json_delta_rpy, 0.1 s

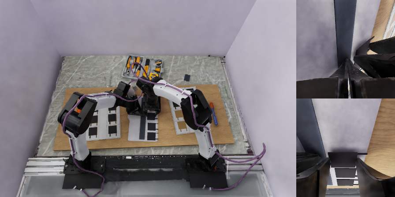R 275 -33 39, 2 1 -100, -3 -100 -1, 43. L 280 17 33, 8 -71 -70, 4 -70 71, 0. Camera -164 10 964, 50 -2 -86, -1 -100 2

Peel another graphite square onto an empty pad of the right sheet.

{"right": {"position": {"x": -0.6, "y": -1.9, "z": 1.6}, "rotation": {"roll": -0.2, "pitch": 0.2, "yaw": -1.0}, "grip": 0.38}, "left": {"rotation": {"roll": 0.2, "pitch": 0.0, "yaw": 0.1}}}
